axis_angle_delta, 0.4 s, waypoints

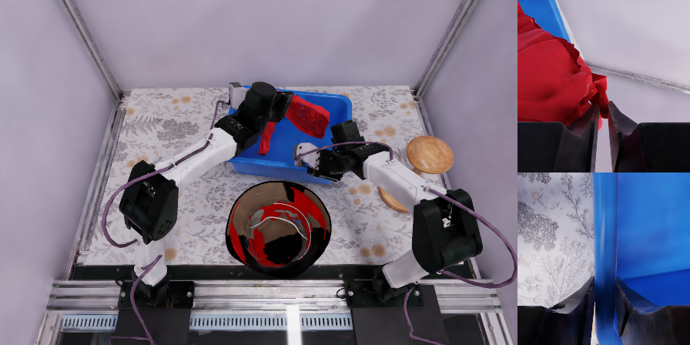R 332 -154 116, 35 47 -81, 94 -14 32, 20. L 470 -52 288, 88 -33 -33, 31 -12 94, 9. Camera -186 16 976, 51 1 -86, 0 -100 -2

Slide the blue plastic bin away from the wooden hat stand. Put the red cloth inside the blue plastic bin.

right position: 0.0 0.0 0.0; rotation: -0.18 0.98 0.10 0.1; gripper: 0.0
left position: 0.4 0.0 -6.4; rotation: 0.34 0.93 0.12 6.8; gripper: 0.0
